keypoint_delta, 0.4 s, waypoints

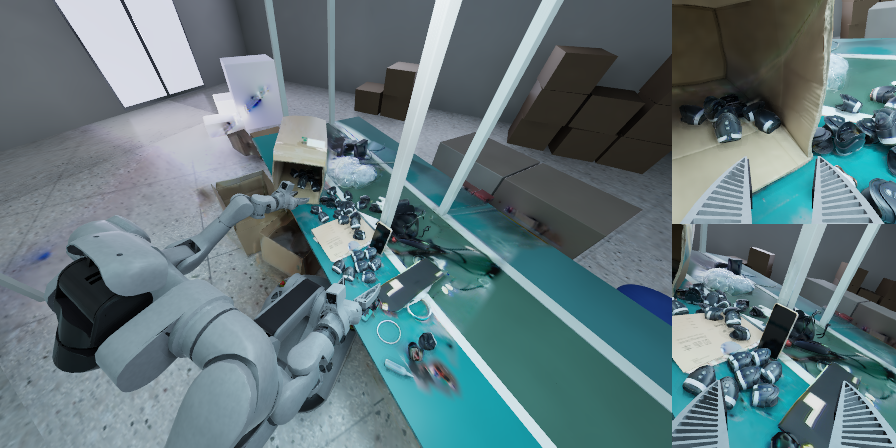R 89 685 361, 45 40 80, 89 -31 -35, 119. L -178 756 907, 38 50 78, 85 14 -50, 68. Camera 871, 1 73 68, 100 -1 0

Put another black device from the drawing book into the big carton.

L586502406539502435563513481
